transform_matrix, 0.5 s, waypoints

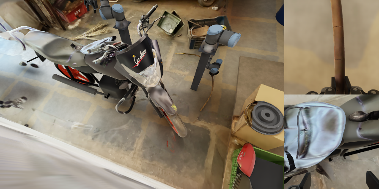R 352 -533 1195, 42 0 -91, -12 -99 -6, 87. L -223 691 117, 0 0 -100, -43 90 0, 16. Camera 1258 592 2006, -37 -32 -88, -47 88 -12
right matrix: 0.900 -0.118 0.420 0.352 -0.131 -0.991 0.001 -0.533 0.416 -0.056 -0.908 1.195; gripper: 0.087
left matrix: -0.902 -0.433 0.003 -0.223 -0.432 0.902 0.002 0.691 -0.003 0.001 -1.000 0.117; gripper: 0.016

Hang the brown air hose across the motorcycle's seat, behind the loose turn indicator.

right matrix: 0.890 -0.360 0.280 0.299 -0.379 -0.925 0.016 -0.428 0.253 -0.120 -0.960 1.113
left matrix: -0.877 -0.481 0.011 -0.262 -0.481 0.877 -0.012 0.693 -0.004 -0.016 -1.000 0.322; gripper: 0.000
